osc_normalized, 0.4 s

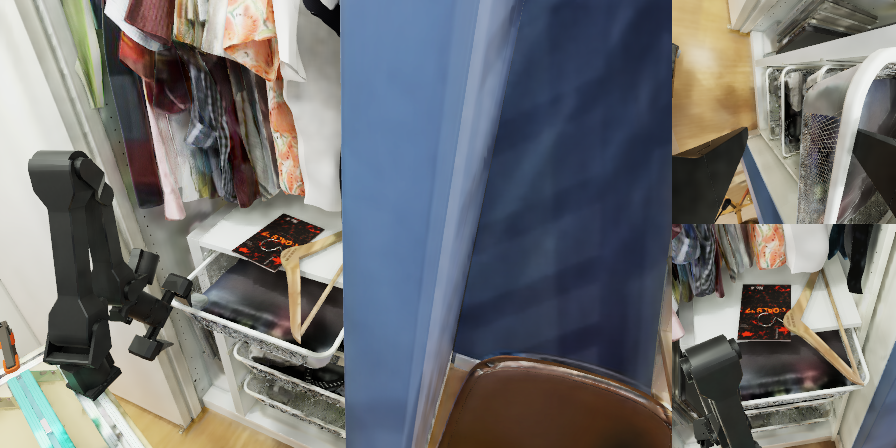R 231 45 -91, 49 -1 -87, 87 0 49, 86. Camera -246 -594 674, 74 35 -57, 41 -91 -2

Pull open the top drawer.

[-0.071, -0.019, 0.111, -0.001, 0.020, -0.004, -0.99]
